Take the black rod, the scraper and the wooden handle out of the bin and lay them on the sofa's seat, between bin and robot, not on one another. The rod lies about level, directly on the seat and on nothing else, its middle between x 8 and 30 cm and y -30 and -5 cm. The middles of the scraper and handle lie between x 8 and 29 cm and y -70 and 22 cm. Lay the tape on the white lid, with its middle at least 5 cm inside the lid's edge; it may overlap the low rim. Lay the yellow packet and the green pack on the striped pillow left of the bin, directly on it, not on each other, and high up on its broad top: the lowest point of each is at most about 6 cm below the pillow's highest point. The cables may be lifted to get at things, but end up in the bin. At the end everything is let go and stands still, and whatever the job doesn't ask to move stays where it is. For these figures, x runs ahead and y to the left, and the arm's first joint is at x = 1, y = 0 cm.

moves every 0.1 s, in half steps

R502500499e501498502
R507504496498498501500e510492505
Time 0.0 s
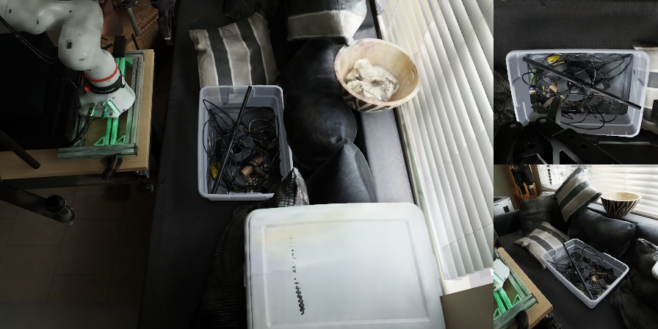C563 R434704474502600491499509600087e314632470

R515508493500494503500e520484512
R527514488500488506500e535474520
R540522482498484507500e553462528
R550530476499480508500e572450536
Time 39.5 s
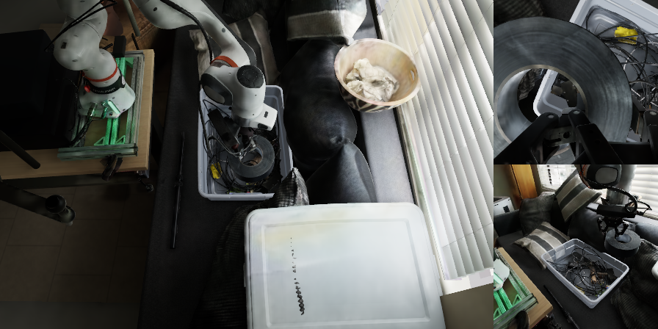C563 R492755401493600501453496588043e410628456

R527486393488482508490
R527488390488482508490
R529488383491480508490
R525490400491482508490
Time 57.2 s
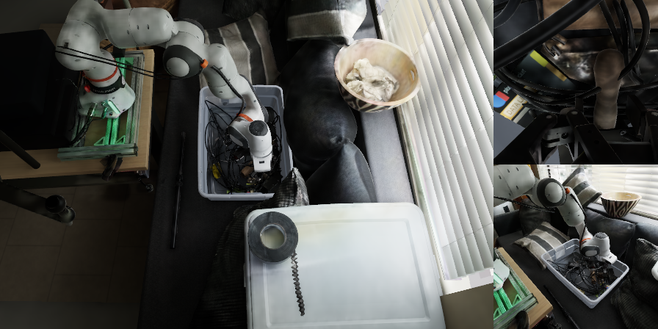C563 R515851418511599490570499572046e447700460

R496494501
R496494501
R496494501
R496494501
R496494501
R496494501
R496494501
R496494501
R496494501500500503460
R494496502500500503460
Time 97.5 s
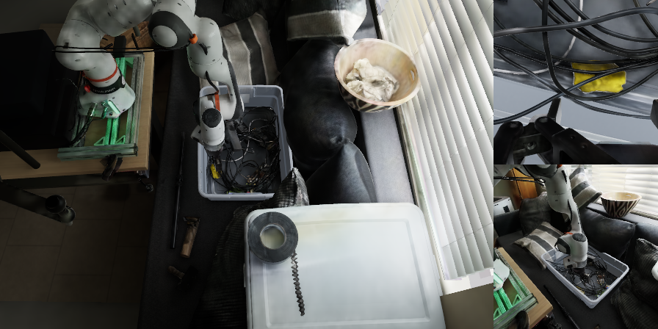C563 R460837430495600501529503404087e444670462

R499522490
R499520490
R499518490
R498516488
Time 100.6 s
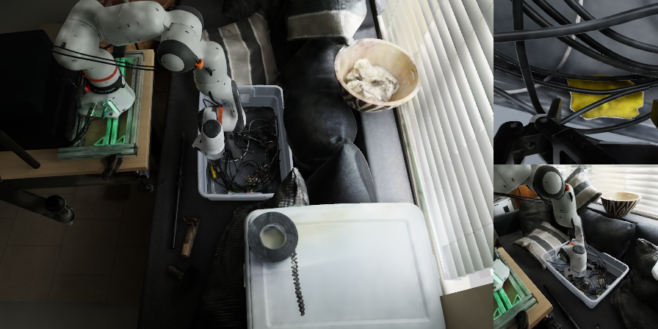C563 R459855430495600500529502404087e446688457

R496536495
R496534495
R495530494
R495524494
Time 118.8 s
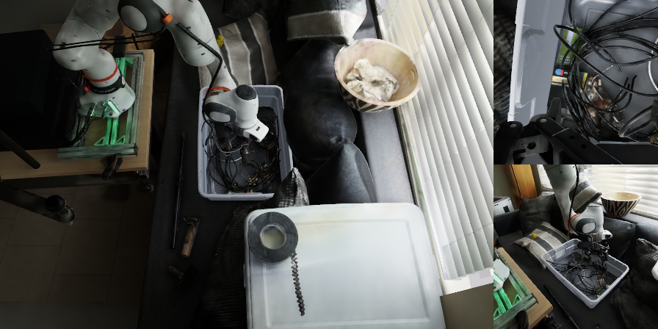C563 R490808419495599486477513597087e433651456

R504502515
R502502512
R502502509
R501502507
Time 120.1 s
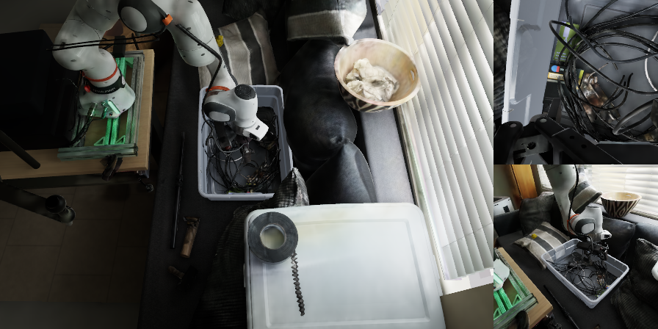C563 R490808421496599487476512596087e433651455

hold
hold
hold
R507524486494508508465
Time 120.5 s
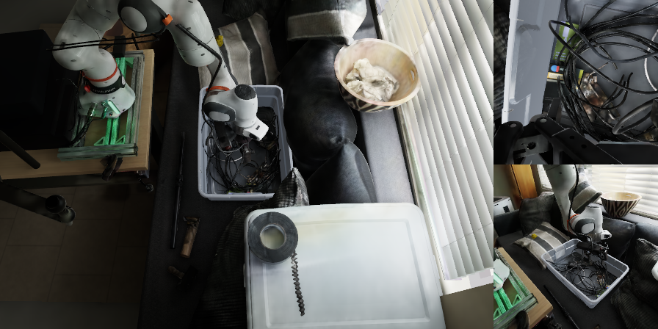C563 R490808421496599487476512596086e434651455

R515548471489516518465
R520560465487520522467
R532584454481522524483
R537602448480524525500
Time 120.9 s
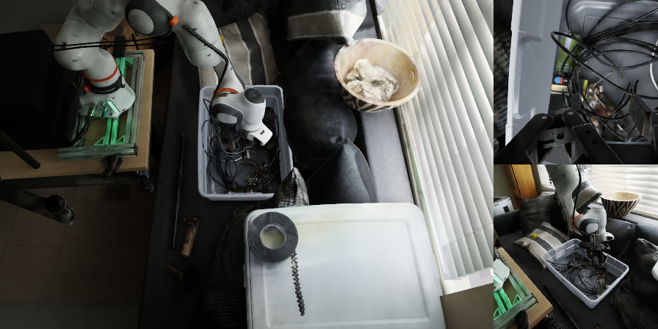C563 R491812418486598485483513598052e437657457

R536604446478524524500
R531612444478522524500
R525614442478520521500
R519616442480520520500
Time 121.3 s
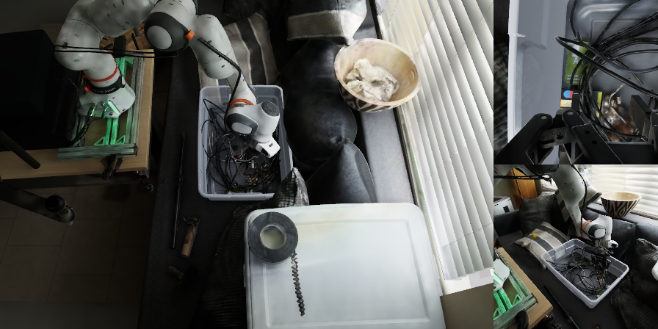C563 R493825413473595481492517598052e443672458

R517594452483514514500
R508594457485510510500
R496594459488506508500
R486596459488506508500
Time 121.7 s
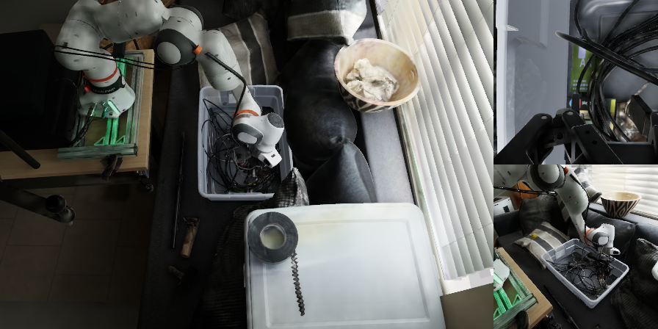C563 R492837408468593479495520598052e446685457

R489582462490506506500
R489578465490506503500
R491570468491504502500
R491562471491504502500
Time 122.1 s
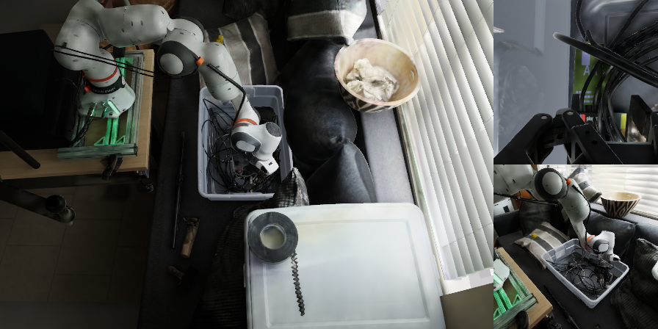C563 R489846405466592479496521598052e446694455

R494558474491502502500
R496552477493502501500
R497548479492502499500
R500538482492502499500
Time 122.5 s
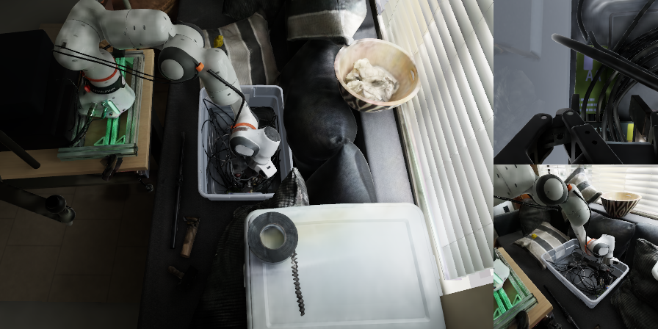C563 R488850404466592479496521598052e446698454

R500538482492502499500
R500536482492502499500
R499540480492502499500
R499542480492502499500
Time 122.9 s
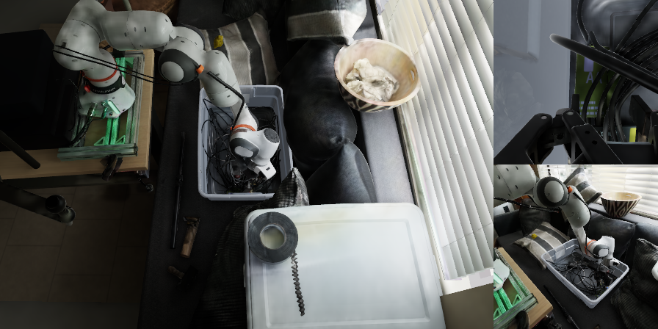C563 R487852404465591479496521598052e446700453

R499538480492502499500
R501534483492502499500
R503528485492500499500
R505524485492500499500
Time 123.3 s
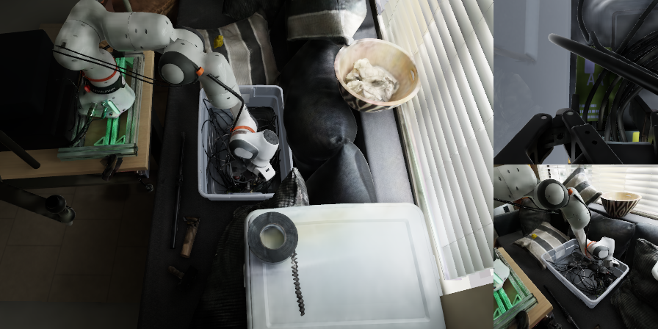C563 R487854403465591479496521598052e446702453

R504524486492500499500
R503524485492500499500
R501522486493500498500
R501516489
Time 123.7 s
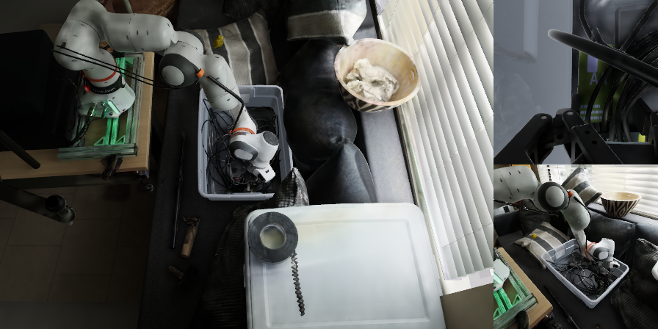C563 R487856402466591478497523597052e445704453

R502508493
R503500497
R503494497
R502492499
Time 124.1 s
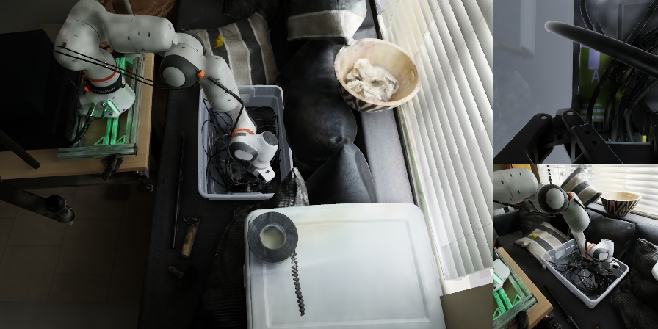C563 R488857401467591476497524597052e445706454

R499494498
R496494498
R496494498
R496494498
R496494498
R496494498
R496494498
R496494498500502503460
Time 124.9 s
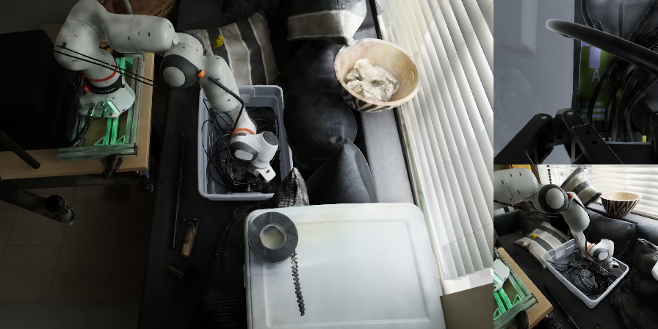C563 R488857401467591476496525597051e445706454

R496494498501502502460
R497494500501502502460
R497496503501502502462
R497496503501502502462
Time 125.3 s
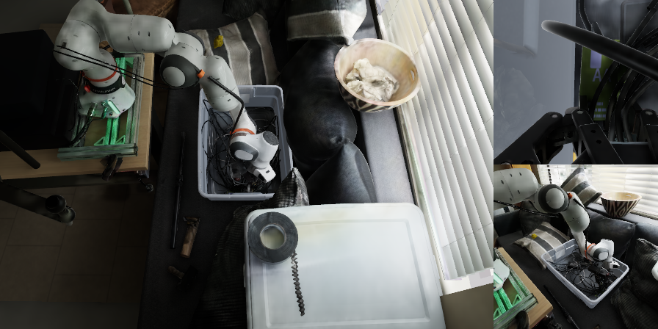C563 R488857401466591475496525597038e445706454

R497496503501502502462
R497496503
hold
hold
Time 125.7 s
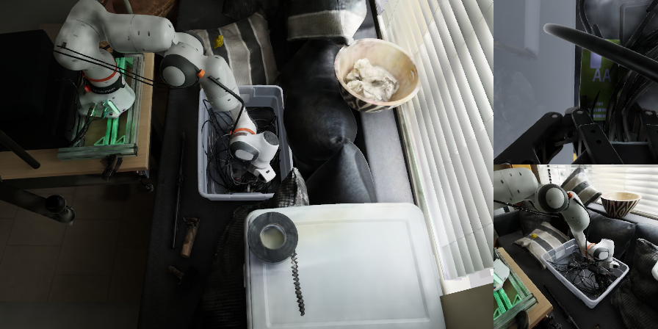C563 R487856401466591476497525597038e445705454

hold
R518460511
R535420523
R545382535503496497490
R547358549503494495490
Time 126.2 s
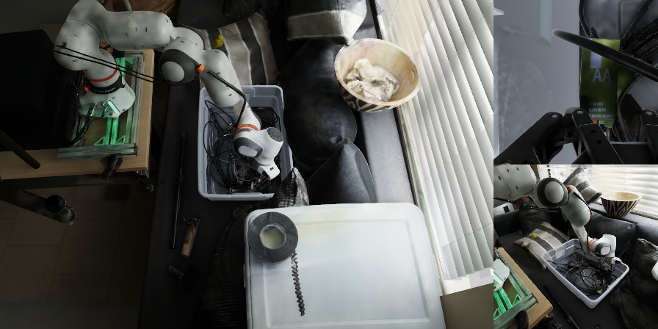C563 R493847402467591476498525597038e446698454

R529350565508488491490
R505352577512482487490
R479362583516474479490
R462370585521470472490
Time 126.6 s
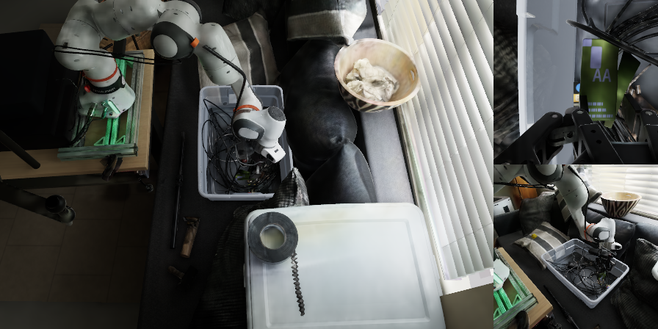C563 R498826409477595478493521598038e444675458

R446374585522466468490
R441376585523464465490
R454410563518474474490
R467444538511484485490
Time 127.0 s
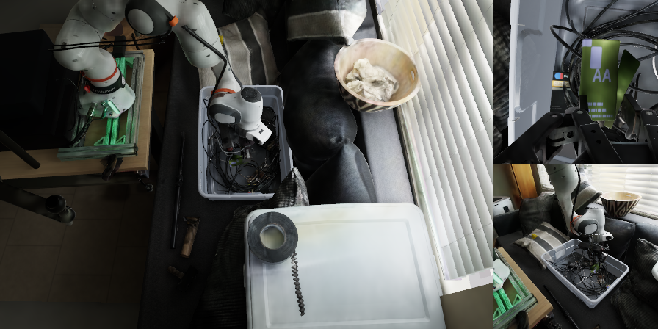C563 R491810419493599485483513598038e435654457

R487474519505490493490
R505496509502492496490
R512508505500494494490
R514510504500494494490
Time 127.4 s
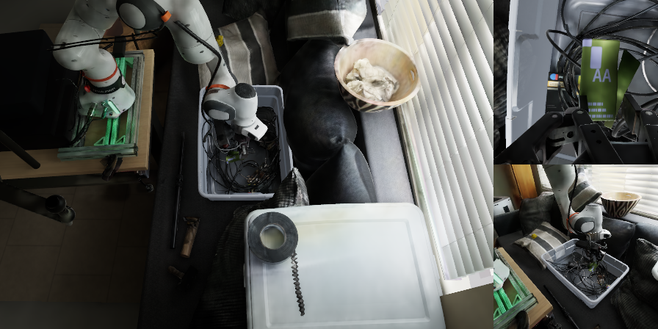C563 R489807421495599487481512597038e432649456

R511510501499496496490
R507510499
R506508498
R506508498
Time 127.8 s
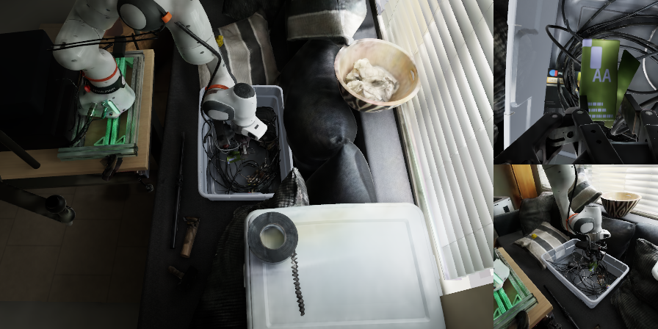C563 R490807421496599487479512597038e433650456

R506504498
R506502498
R506500498
R507500496
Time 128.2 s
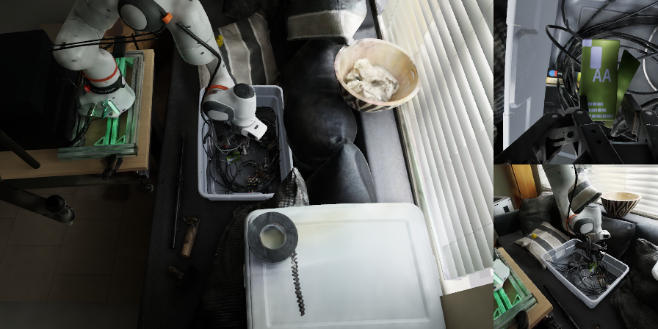C563 R490808421496599487479512597038e433650456

R506500498
R504500499
hold
hold
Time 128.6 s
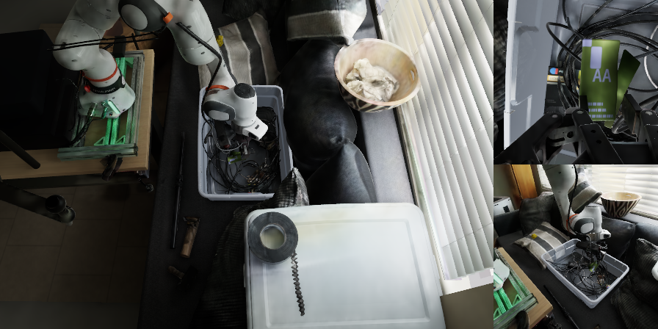C563 R491808421497599486479513597038e433650456

hold
hold
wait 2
R508500512501496502490e501500502
R533500551501486502490e507506520
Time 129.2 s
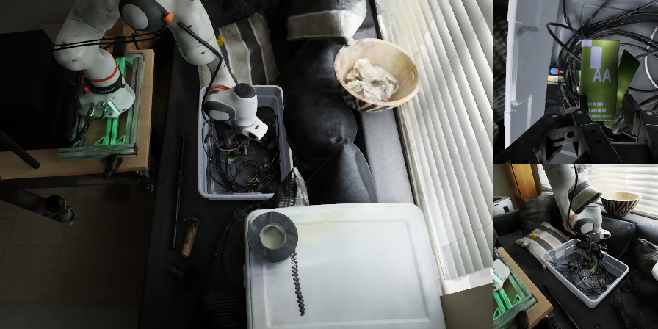C563 R491808422497599486479513597038e434651458

R566502612501470504490e514512551
R598502687500454506490e521520587
R618502762495440507490e524530621
R588504706495452504490e518526595
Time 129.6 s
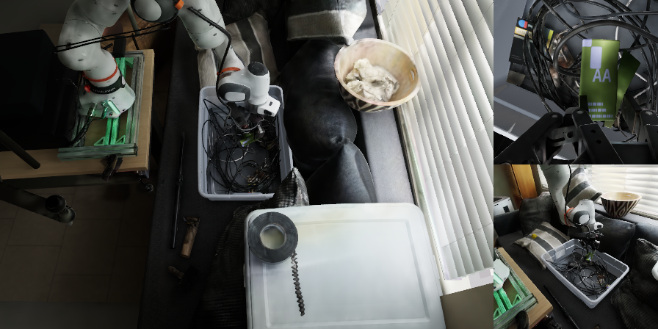C563 R504807449498599486457512590038e436653470

R580504742493446504490e512532610
R565502778490438503490e503538624
R547502710491452502490e501532588
R532498769488446502490e489536614
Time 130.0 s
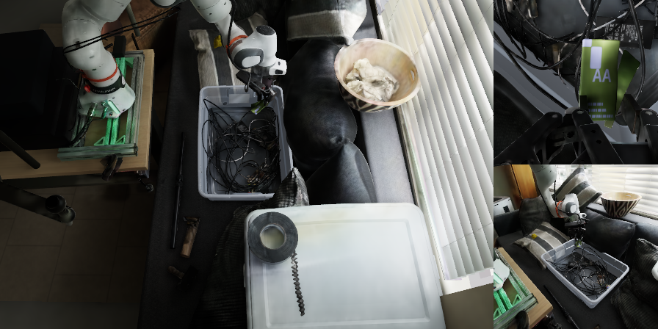C563 R513807490501599483432513573038e435657489

R506492813486436499490e472542634
R501494738489450499490e478534600
R472490779486446496490e461538617
R441486795485440492490e446542622
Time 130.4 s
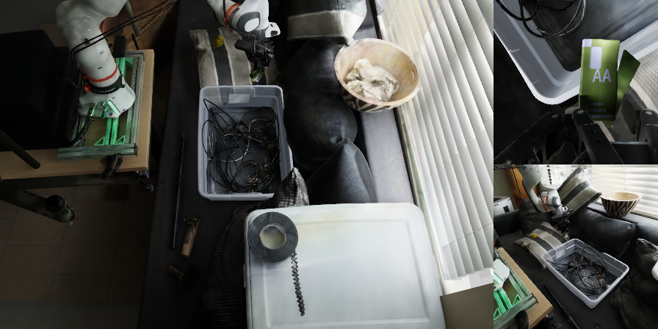C563 R509805536506598479413516547038e430661508

R456490713488456492490e462534585
R430486730489456491490e449536591
R414484723488454489490e440538587
R403480722490454488490e437538583
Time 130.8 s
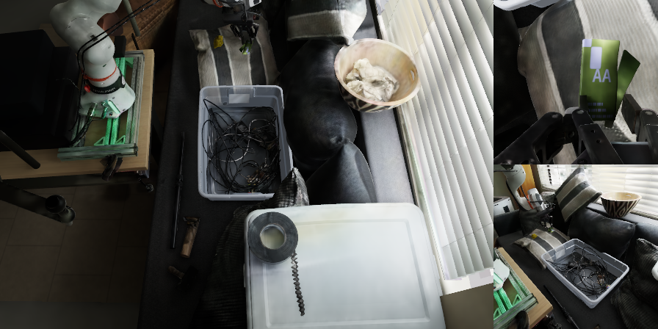C563 R494802574515596478404520521038e420665523

R403482695490462488490e440536572
R434486632494474490490e458528549
R481494564495488491490e484520521
R519498513499496493490
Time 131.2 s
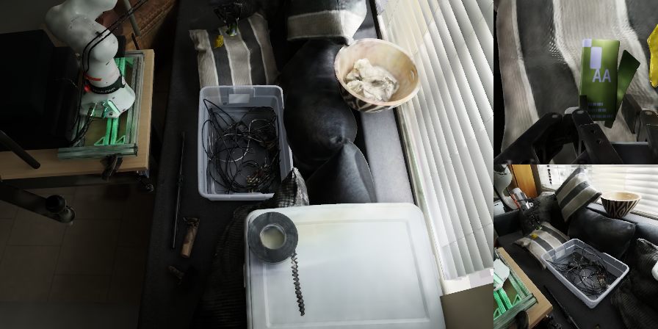C563 R479800597521595478403523506038e411668533

R538500489499502493490
R535498486
R528498492
R520496499
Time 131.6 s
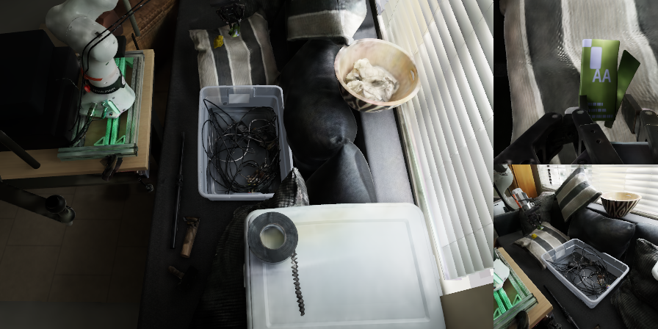C563 R482800595522595477403524506038e412669532

R513498502
R505500503
hold
hold
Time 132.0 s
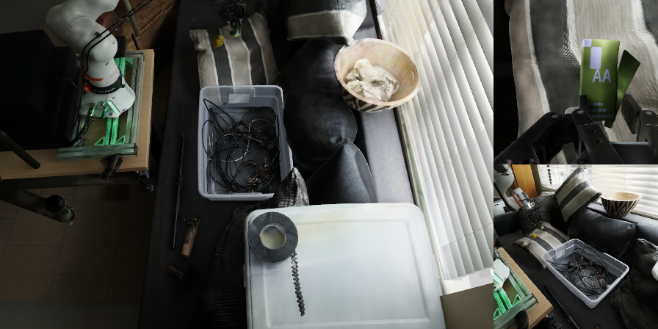C563 R483800596524594477404526507038e413669532

hold
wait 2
R500514500
R500526500
R500536500
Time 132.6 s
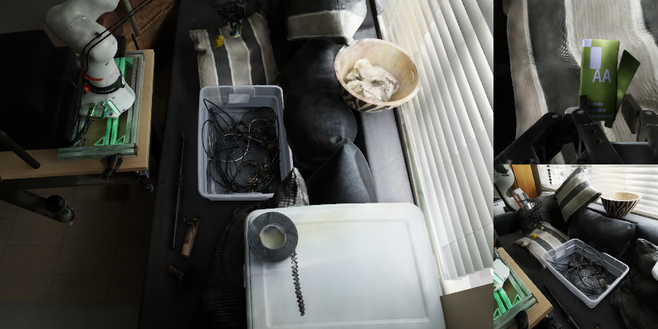C563 R483802595523594477404525507038e413670532

R501538502
R503534503
R505526506
R505520506
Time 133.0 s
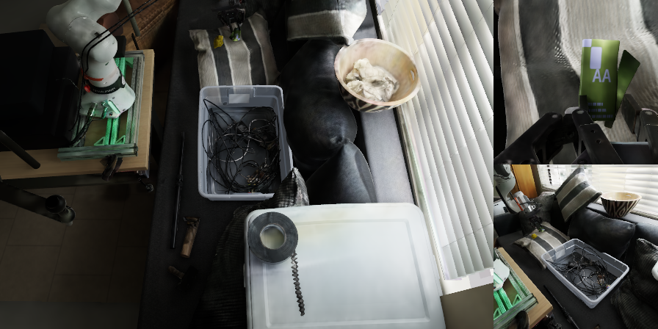C563 R483807595523594476403525507038e414674533

R505518506
R505518506
R505516503
R505510503
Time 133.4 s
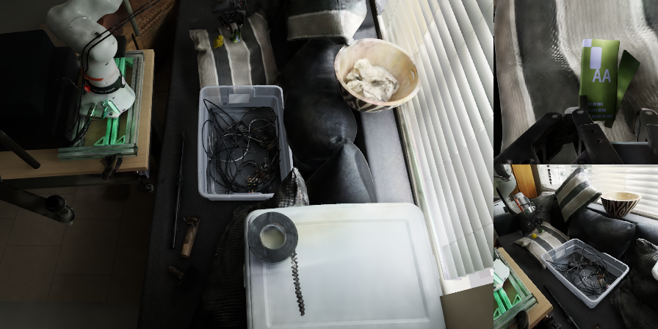C563 R483809595523594476403525507038e414676533

R505506503
R507502505
R505500503
R505500503
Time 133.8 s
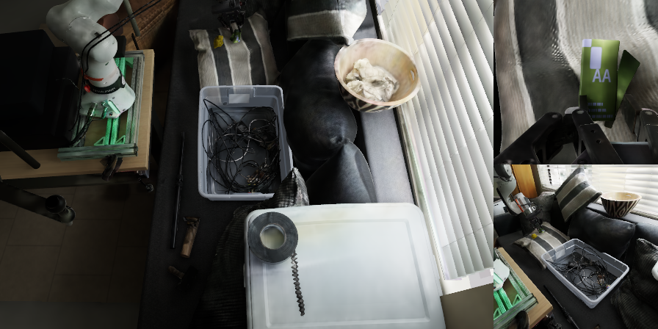C563 R483810596523594476403525507038e414676533

R504500502
hold
hold
hold
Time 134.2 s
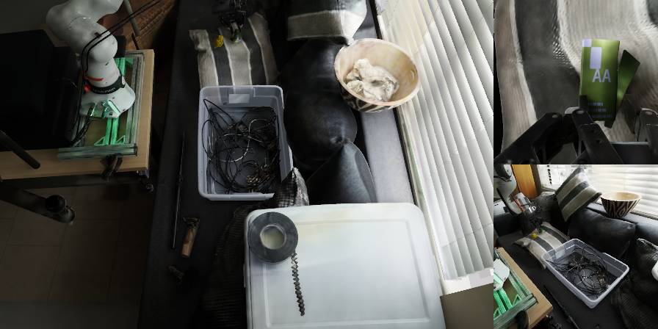C563 R483810596523595477404525507038e414676533

hold
hold
R497500500498498501522
R497500500498498501522
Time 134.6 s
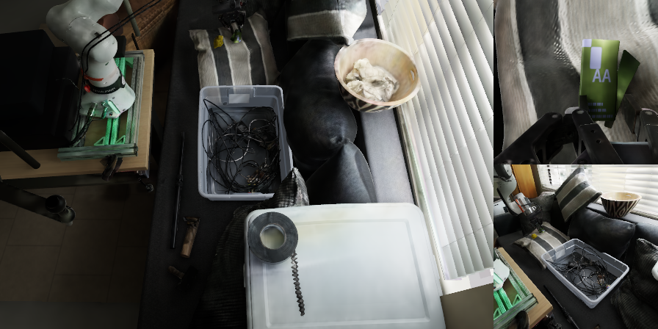C563 R484810596523595477404526507041e414676533

R497500500498498501522
R497500500498498501515
hold
hold
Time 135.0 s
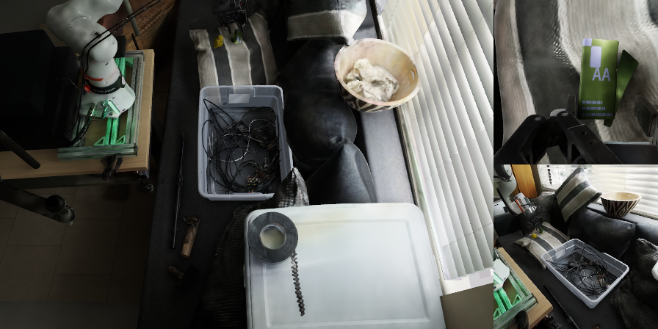C563 R483810596523595477404525507060e414676533

hold
hold
hold
hold
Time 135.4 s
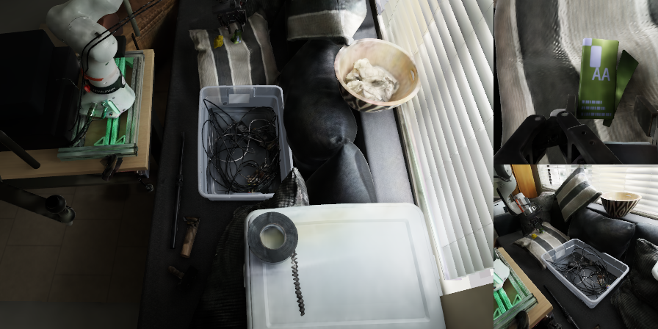C563 R483810596523595477403525506060e414676533

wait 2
R493464504
R482426510
R475392505
R465366496
R455356475
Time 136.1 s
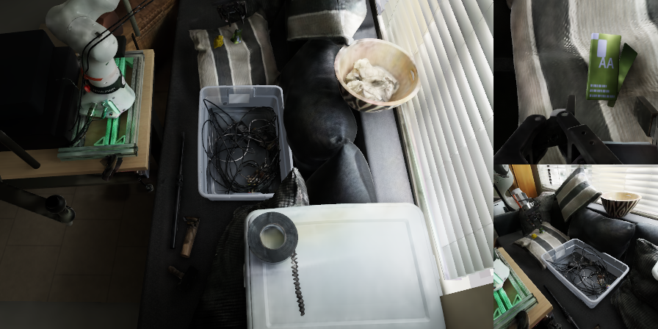C563 R484798599525594477404527506060e412670532

R447358456
R451398455
R455438459
R463472469
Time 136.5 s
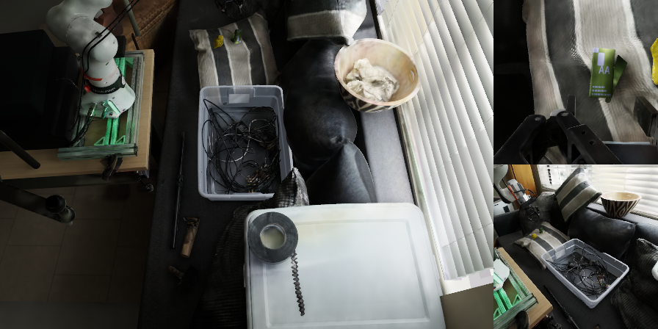C563 R481783596525594476404527506060e409657528

R468494478
R473500484
R478496490
R484492493
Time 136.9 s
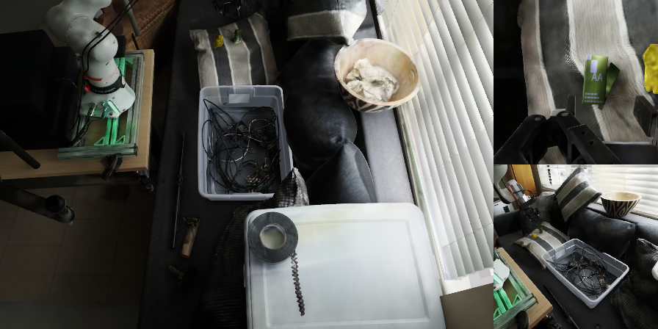C563 R478784594524594475404526505060e408656528

R489488496
R493490498
R496494498
hold
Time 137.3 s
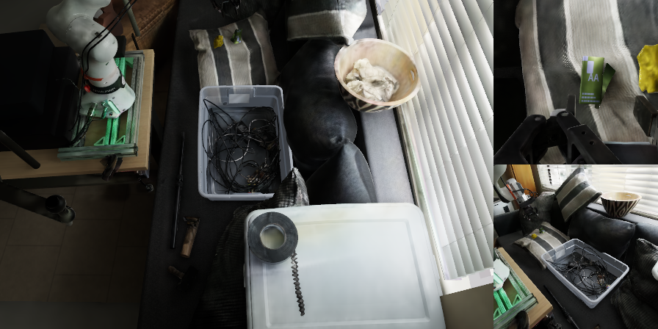C563 R477782593523594477403525506060e408653526

R500504500
R501506502
R503506503
R503504503
R504504505
R504504505
R504504505
R504504505
R504504505
R504504505
R504504505
R504504505
R504504505
R504502505
